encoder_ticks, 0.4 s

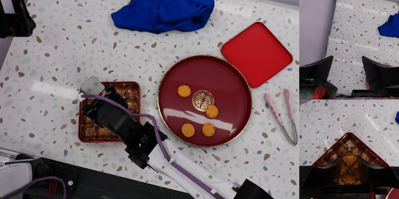R joints 64 116 71 15 6 3, 245 183 77, 45 74 -49, 85 -52 0, 46. L joints 18 83 78 -41 4 4, 371 416 219, 68 15 -72, 22 -98 0, 89. Camera 145 19 735, 21 4 -98, 22 -97 1
2782,3364,2861,2217,2112,2081,46,2251,2996,2940,1587,2091,2093,89

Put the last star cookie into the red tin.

2780,3368,2859,2221,2106,2081,34,2251,2996,2940,1587,2091,2093,89
